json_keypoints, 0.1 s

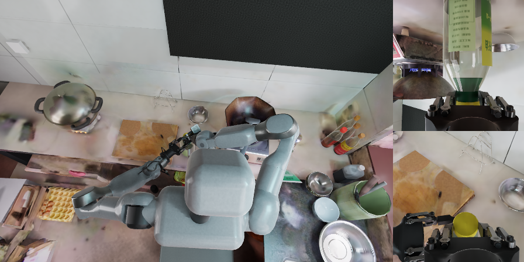R 477 90 202, 44 37 -82, 64 -77 0, 47. L 474 95 172, 75 -63 -17, 64 77 -1, 42. Camera -96 8 1368, 47 2 -88, 5 -100 0
{"right": {"points": [424.1, 45.8, 299.9, 455.5, 116.0, 201.8, 498.6, 64.2, 201.7]}, "left": {"points": [383.3, 171.4, 193.0, 493.6, 119.0, 172.0, 453.8, 71.6, 172.5]}}

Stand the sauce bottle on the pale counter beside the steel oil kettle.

{"right": {"points": [424.1, 45.8, 299.9, 469.9, 98.6, 201.7, 484.1, 81.5, 201.7]}, "left": {"points": [383.1, 171.1, 193.2, 499.9, 126.6, 171.9, 447.6, 64.0, 172.5]}}
